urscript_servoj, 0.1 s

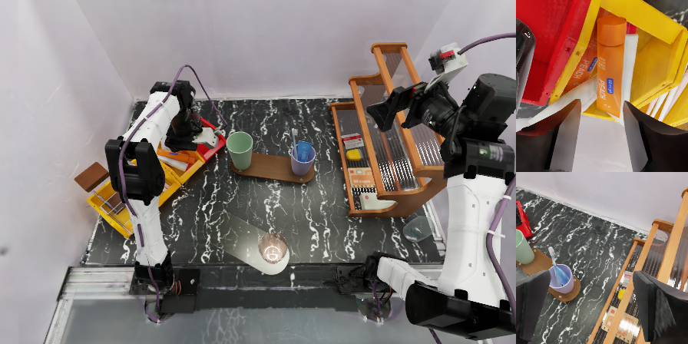R joints -14 63 81 -31 -39 -8, 324 -279 407, 89 42 -18, 43 -90 0, 89. L joints -7 123 114 -81 -5 91, 421 298 120, 2 8 -100, -99 16 0, 40. Camera -123 11 849, 51 2 -86, 0 -100 -2
servoj([-0.2405, 1.1035, 1.4130, -0.5469, -0.6843, -0.1335]) # right
rq_move(2) # right
servoj([-0.1207, 2.1493, 1.9850, -1.4056, -0.0851, 1.5955]) # left
rq_move(141) # left

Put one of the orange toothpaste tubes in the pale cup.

rq_move(0) # right
servoj([-0.1101, 2.1037, 1.8193, -1.2644, -0.0323, 1.6215]) # left
rq_move(138) # left
